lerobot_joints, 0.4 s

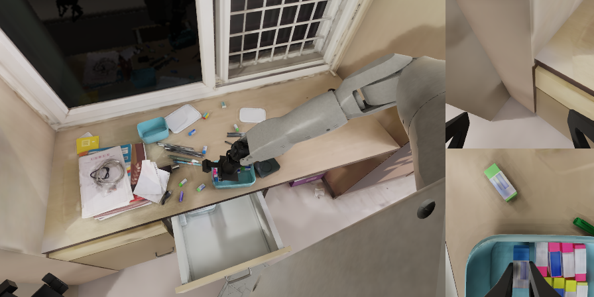R joints -18 -68 67 99 -54 -30 0, 401 -339 40, 29 22 -93, 62 -78 1, 14. L joints -5 8 -1 -97 1 40 0, 607 271 154, 80 5 -60, -3 -99 -12, 89. Torso joints -203. Base. Head -57 58. Camera 183 -18 866, 29 -45 -84, -84 -55 0
{"right_j1.pos": -18.5, "right_j2.pos": -68.3, "right_j3.pos": 67.1, "right_j4.pos": 99.3, "right_j5.pos": -53.7, "right_j6.pos": -30.1, "right_j7.pos": -0.3, "right_grip.pos": 16, "left_j1.pos": -4.6, "left_j2.pos": 7.8, "left_j3.pos": -0.9, "left_j4.pos": -97.1, "left_j5.pos": 0.5, "left_j6.pos": 39.7, "left_j7.pos": 0.1, "left_grip.pos": 99, "t1.pos": -202.5, "forward.pos": 0.0, "left.pos": 0.0, "turn_left.pos": 0.0, "pan.pos": -56.7, "tilt.pos": 57.5}

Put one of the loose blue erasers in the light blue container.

{"right_j1.pos": -18.4, "right_j2.pos": -67.4, "right_j3.pos": 67.4, "right_j4.pos": 97.9, "right_j5.pos": -53.2, "right_j6.pos": -29.5, "right_j7.pos": -0.2, "right_grip.pos": 9, "left_j1.pos": -4.6, "left_j2.pos": 7.8, "left_j3.pos": -0.9, "left_j4.pos": -97.1, "left_j5.pos": 0.5, "left_j6.pos": 39.7, "left_j7.pos": 0.1, "left_grip.pos": 99, "t1.pos": -202.5, "forward.pos": -0.3, "left.pos": 0.1, "turn_left.pos": 0.0, "pan.pos": -56.7, "tilt.pos": 57.5}
